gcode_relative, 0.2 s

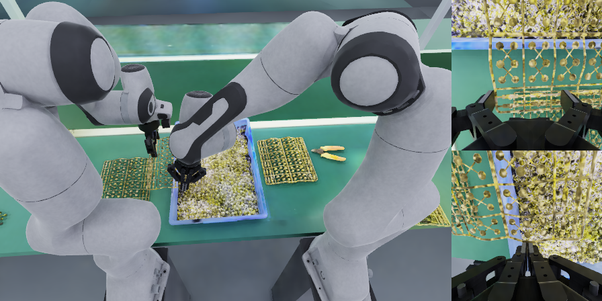R 231 156 112, -26 22 -94, -5 -97 -22, 1. L 417 271 102, -6 0 -100, -100 -2 6, 85. Camera -236 50 858, 63 -4 -77, -7 -100 0

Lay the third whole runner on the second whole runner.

T1 G91 G1 X2.2 Y-22.9 Z0.3 A0.0 B0.0 C0.0 S0.2
T2 G91 G1 X2.6 Y-23.9 Z0.6 A0.0 B0.0 C-0.3 S84.9
